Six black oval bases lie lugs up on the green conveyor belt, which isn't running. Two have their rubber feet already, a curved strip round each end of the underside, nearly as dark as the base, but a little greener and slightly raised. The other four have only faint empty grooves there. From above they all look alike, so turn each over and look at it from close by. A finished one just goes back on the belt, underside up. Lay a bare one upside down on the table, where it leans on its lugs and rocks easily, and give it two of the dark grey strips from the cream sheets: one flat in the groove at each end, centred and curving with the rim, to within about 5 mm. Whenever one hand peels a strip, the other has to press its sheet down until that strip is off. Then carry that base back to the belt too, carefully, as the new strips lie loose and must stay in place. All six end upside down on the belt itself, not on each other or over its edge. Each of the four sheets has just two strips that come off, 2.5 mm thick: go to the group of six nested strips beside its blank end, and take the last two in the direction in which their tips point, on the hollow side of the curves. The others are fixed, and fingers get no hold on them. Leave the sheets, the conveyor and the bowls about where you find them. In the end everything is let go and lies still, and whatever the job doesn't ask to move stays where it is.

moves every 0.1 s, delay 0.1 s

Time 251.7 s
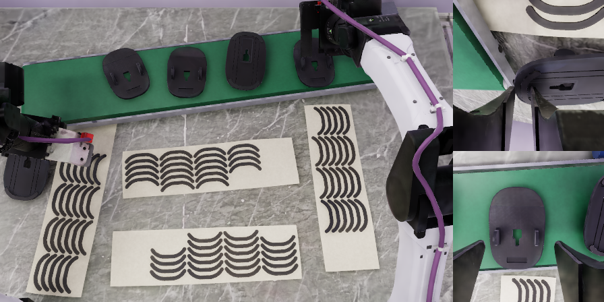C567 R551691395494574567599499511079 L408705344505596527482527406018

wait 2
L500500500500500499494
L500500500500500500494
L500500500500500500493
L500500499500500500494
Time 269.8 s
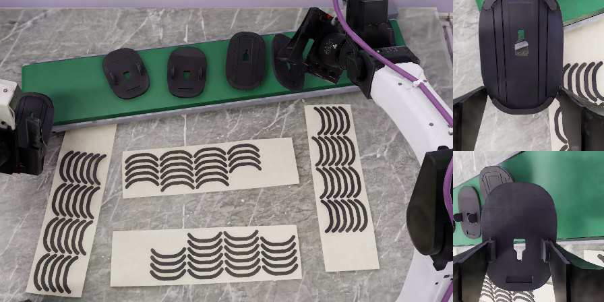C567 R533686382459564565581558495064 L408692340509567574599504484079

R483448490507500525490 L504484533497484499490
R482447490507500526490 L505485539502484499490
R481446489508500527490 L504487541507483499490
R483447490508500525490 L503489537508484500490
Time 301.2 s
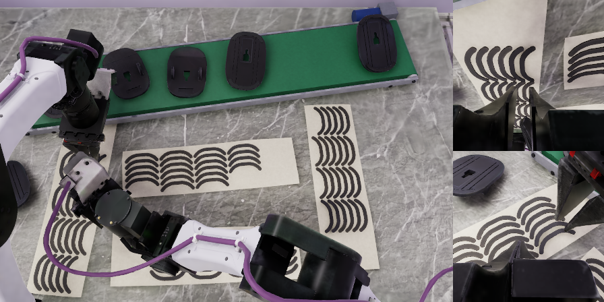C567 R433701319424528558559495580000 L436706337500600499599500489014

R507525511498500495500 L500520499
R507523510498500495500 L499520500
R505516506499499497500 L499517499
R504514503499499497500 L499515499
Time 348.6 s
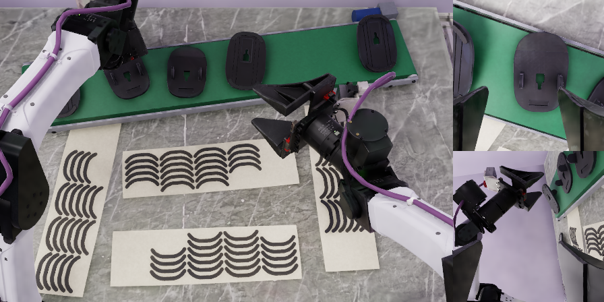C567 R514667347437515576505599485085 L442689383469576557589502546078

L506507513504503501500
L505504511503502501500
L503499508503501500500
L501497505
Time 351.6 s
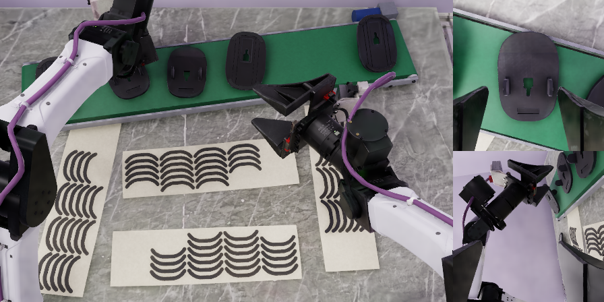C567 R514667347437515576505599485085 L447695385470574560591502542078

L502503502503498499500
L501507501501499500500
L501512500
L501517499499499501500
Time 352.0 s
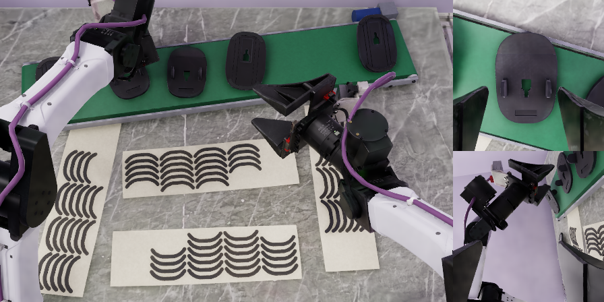C567 R514667347437515576505599485085 L447695386470573561591501542078

L501517499
L500521498
L500524498497499501500
L500525498497499501500
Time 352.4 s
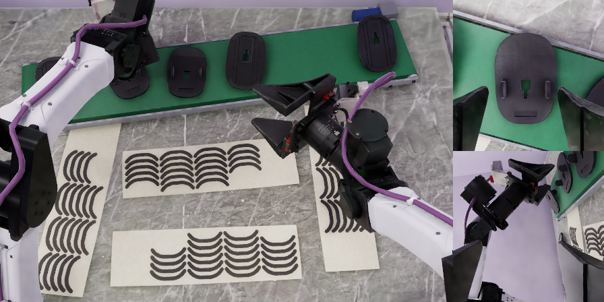C567 R514667347437515576505599485085 L447696386470573562591501542078

L500525499
L500527499
L500527499
L500528498
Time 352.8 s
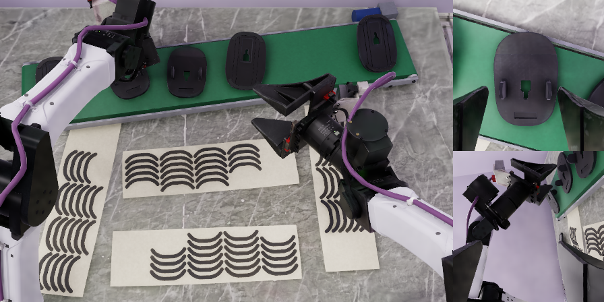C567 R514667347437515576505599485085 L447697386470573561591501542078

L500527498
L500525498
L500523498
L500522498
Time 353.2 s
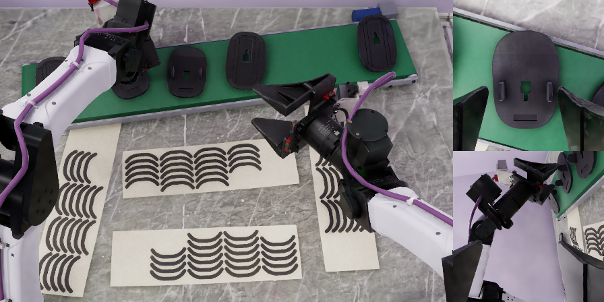C567 R514667347437515576505599485085 L447699386470573561591501542078

L500521498
L500521497
L500519497
L500512498
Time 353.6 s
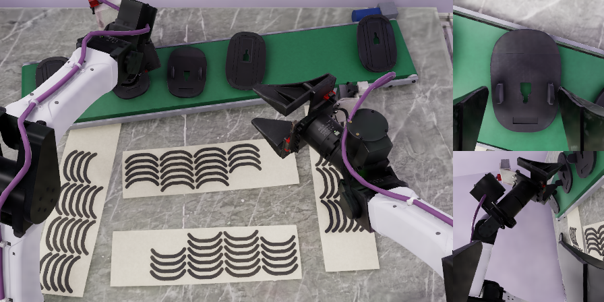C567 R514667347437515576505599485085 L447703386470574560590502543078

L501503500
hold
hold
hold
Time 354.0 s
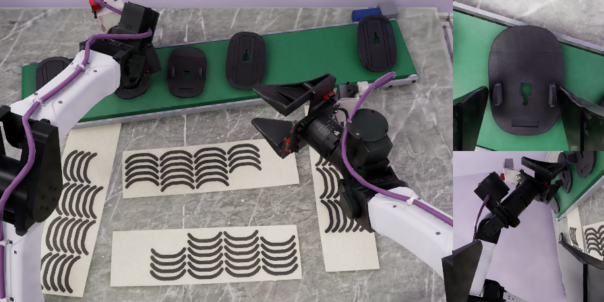C567 R514667347437515576505599485085 L447704386469574560590503543078

hold
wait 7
L500501499499500500471
L500501499499500500471
L499501499499500500479
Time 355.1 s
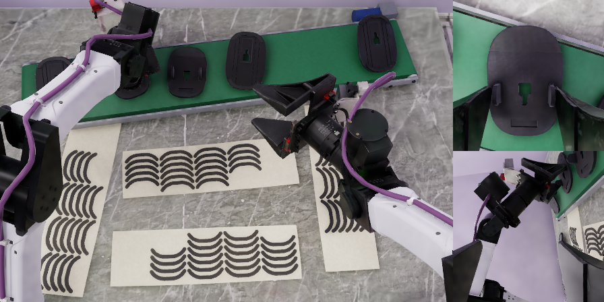C567 R514667347437515576505599485085 L447704386469574560590502543067

L498501498499500500486
L498501498499500500486
L498501499499500500486
L498497499
L499493499500500500490
L499481499503500499490
L499470500505500498490
L499455500508500497490
L499441501511500496490
L500439502512500496490
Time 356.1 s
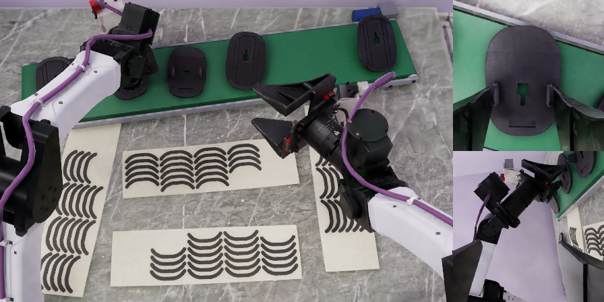C567 R514667347437515576505599485085 L447704385469574560590503543064

L503429506516500493490
L505427505517500490490
L510431501517501485490
L514435497517501480490
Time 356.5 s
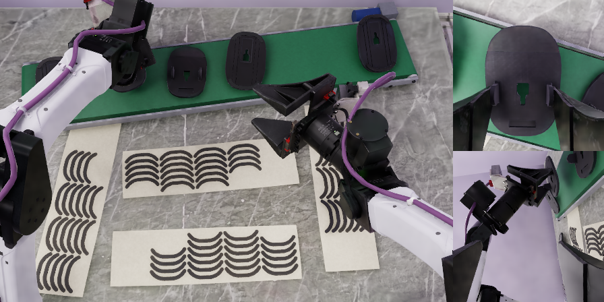C567 R514667347437515576505599485085 L447693384472571564590497543064

L519442494517501474490
L524447495518502470490
L527450496518502467490
L529451497519502465490
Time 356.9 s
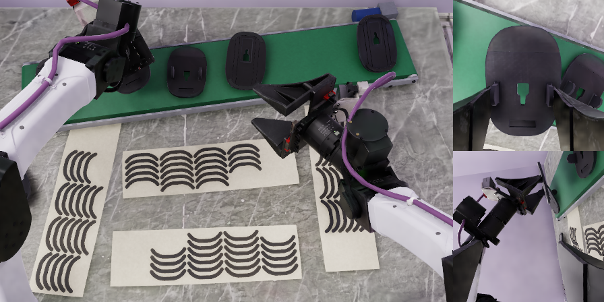C567 R514667347437515576505599485085 L451687379485572568588479543064

L530449499519502464490
L531448499520502464490
L532446500521502464490
L532446499521502463490
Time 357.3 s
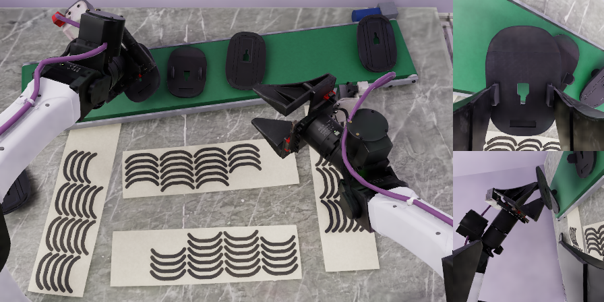C567 R514667347437515576505599485085 L457685373503570571578454542064

L532445499521503463490
L531443499522503463490
L531442499522503463490
L531440498523503463490
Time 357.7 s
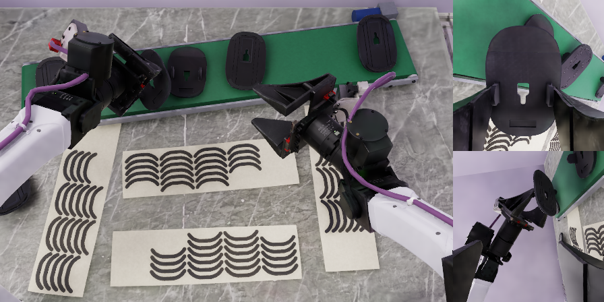C567 R514667347437515576505599485085 L463685368521563575561432540064

R495500502 L531439498523503463490
R489500504 L531438497524503463490
R477499508 L530438497523503464490
R469498512 L529438497523504467490
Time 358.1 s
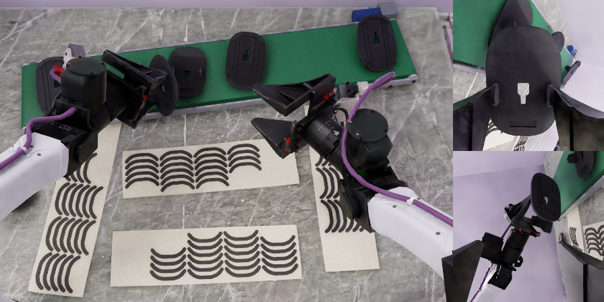C567 R513667347437514576505599485085 L468685365534551579538416537064

R466499514 L527437497523504471490
R478501512 L521439500521504478490
R484502511 L518443500519504481490
R486502510 L516448500518504483490
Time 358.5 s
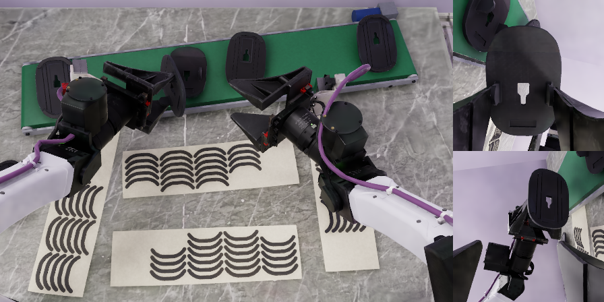C567 R505666349435514575505599486085 L473681363542537583520407532064

R483501509 L515454498516504485490
R483502508 L515459497515505487490
R485503507 L514462498514505488490
R487503507 L513465498513504489490
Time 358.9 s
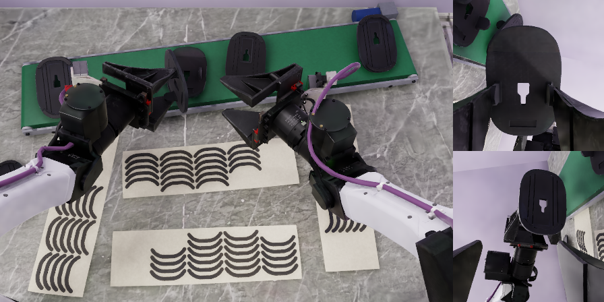C567 R501666351436513575505599487085 L475678362545528585510404527064

R490504507 L512468498512504490490
R489504505 L512469497512504490490
R489504505 L512469497512504490490
R490505504 L511469497511504491490
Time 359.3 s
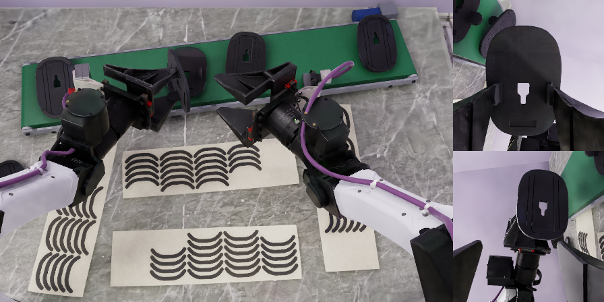C567 R498666351436513576505599487085 L476677362547524585505403525064

R492504504 L510469497511504493490
R495505504 L509468499511504494490
R496505504 L508469499511504495490
R495505504 L508470499510504495490
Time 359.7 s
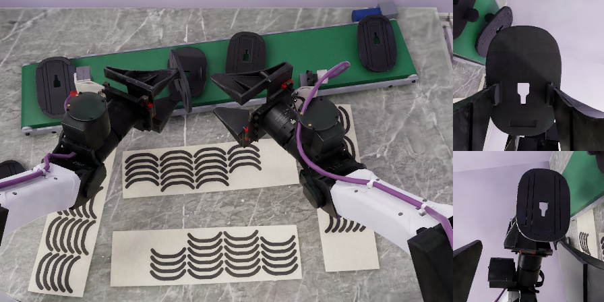C567 R497665351436513576505599487085 L477677361548522585502403524064

R495505504 L508471498510504495490
R496505503 L508473499509503496490
R498504502 L506477499508503497490
R500503501 L503482500506502498490
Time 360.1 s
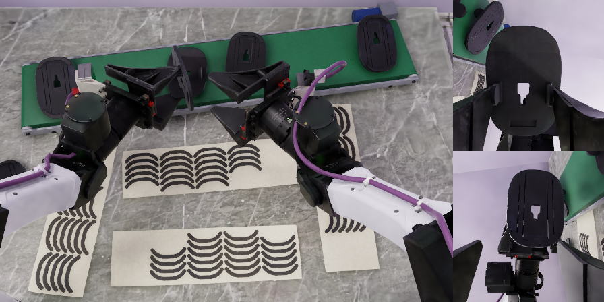C567 R496666352437514576505599486085 L478673361550517585500402520064

L501486501504501498490
L499489501503500499490
L498492502
L498493502
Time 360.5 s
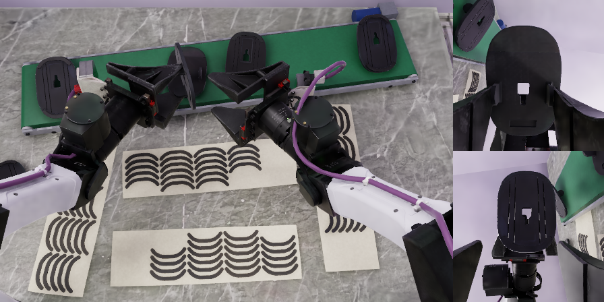C567 R496667352437515576505599485085 L479671361552514584499401517064

L498493502
L498494502
L498495502
L499499502
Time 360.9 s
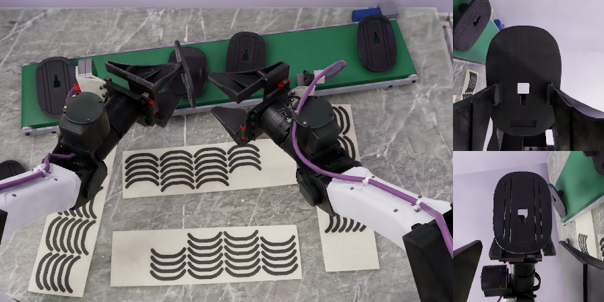C567 R496667352437515576505599485085 L479670361552512584498401515064

hold
L500503500
L499503500
L499503500
L499503500
L500503500
L500503500
L499503500
L499503501
R497499497500499500500 L499503500
R494499495501498501500 L500503500
R487498489502497501500 L500503500
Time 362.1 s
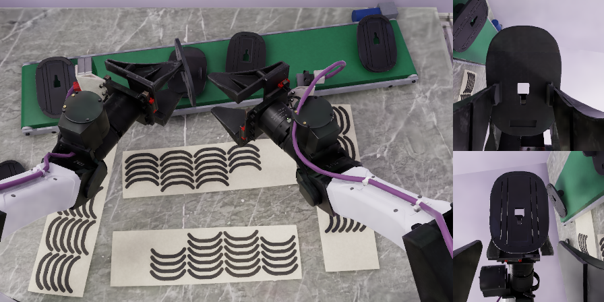C567 R496667352437515576505599485085 L479669361552512585498401515064

R482497486502497502500 L500503500
R481497486503497502500 L500502500
R484497490503497502500 L500502500
R492499499502500502500
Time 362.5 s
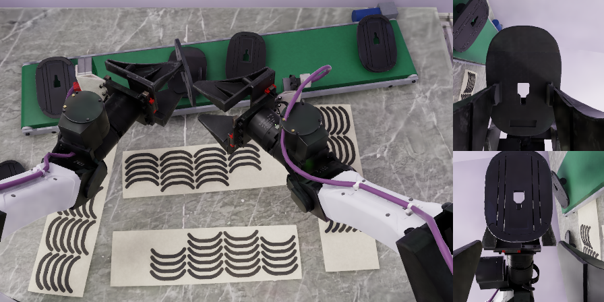C567 R489667348433514573506599487085 L479669361552512585498401515064

R496500506
R497498511502503502500
R497496514502503502500
R498495511503503502500
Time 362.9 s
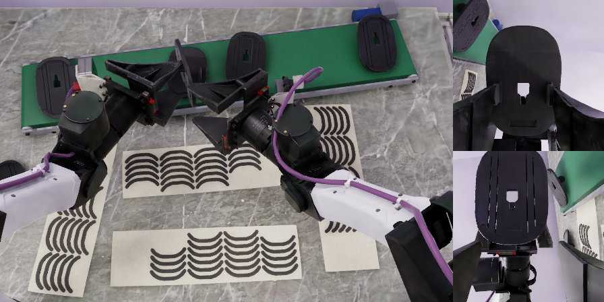C567 R487669349433514573506599486085 L479669361552512585498401515064

R499494510502503502500
R500494510502504502500
R499493511502504502500
R499494511502504501500
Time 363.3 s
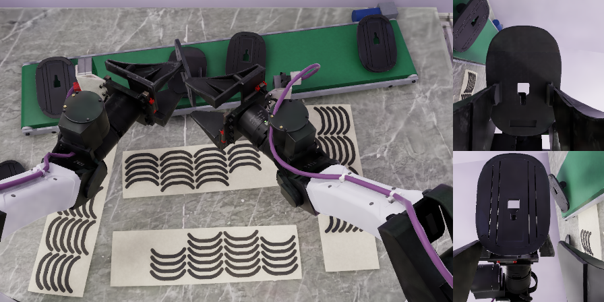C567 R487669352434513574505599487085 L479669361552512585498401515064

R499495511502503501500
R499496508501503501500
R500497506
R501498505
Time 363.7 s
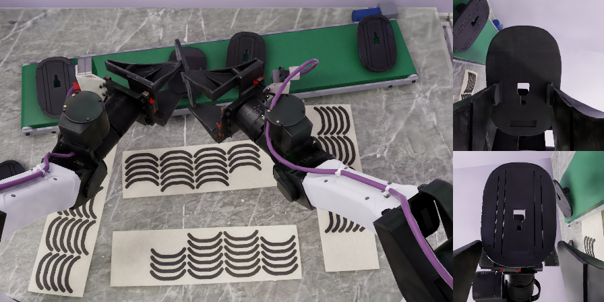C567 R486668354436512576504599488085 L479669361552512585498401515064

R501498504
R501499503
R501499502
R501500502
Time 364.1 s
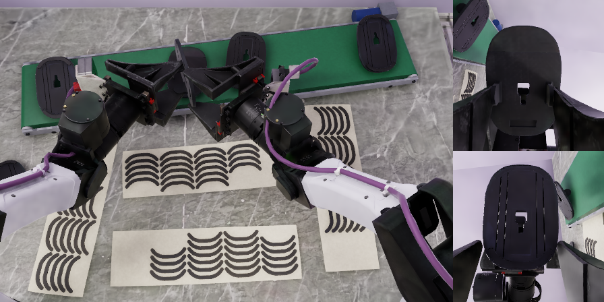C567 R486667355436512576504599488085 L479669361552512585498401515064

R501500502
hold
hold
hold
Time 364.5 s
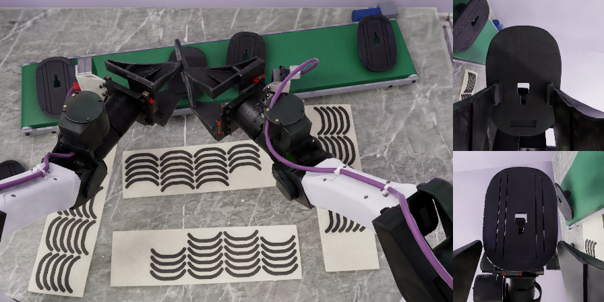C567 R486667355437512577504599488085 L479669361552512585498401515064

hold
R500499500500500500480
R500499500500500500480
R500499500501500500485
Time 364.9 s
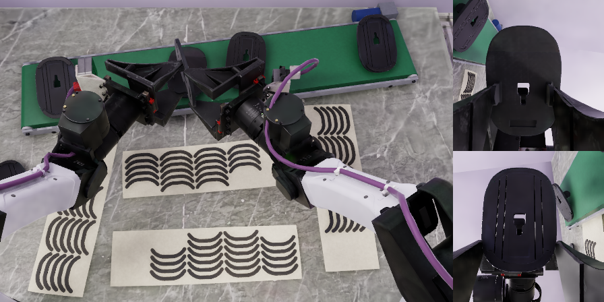C567 R486668355437512577504599487080 L479669361552512585498401515064

R500498500501500500487
R500498500501500500487 L500501500499500500522
R500498500501500500487 L499501500499500500522
R500498500 L499501500500500500520
